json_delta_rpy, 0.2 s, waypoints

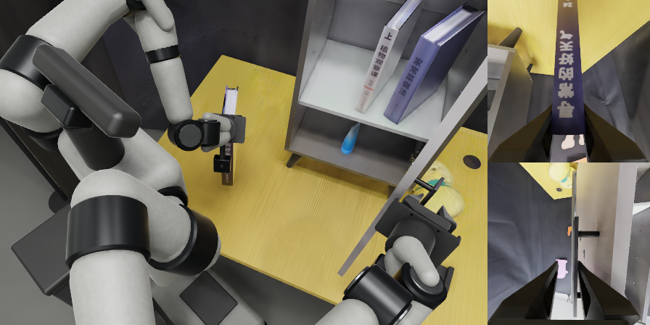R 308 -396 523, 94 6 -35, -7 100 0, 32. L 329 98 298, 55 45 -71, -62 78 1, 35. Camera -106 -365 1064, 41 38 -83, 69 -73 1

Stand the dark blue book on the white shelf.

{"right": {"position": {"x": 0.0, "y": 0.0, "z": -0.1}, "grip": 0.35}, "left": {"position": {"x": -8.9, "y": -56.9, "z": 5.0}, "rotation": {"roll": -5.4, "pitch": 5.1, "yaw": -6.2}, "grip": 0.00}}
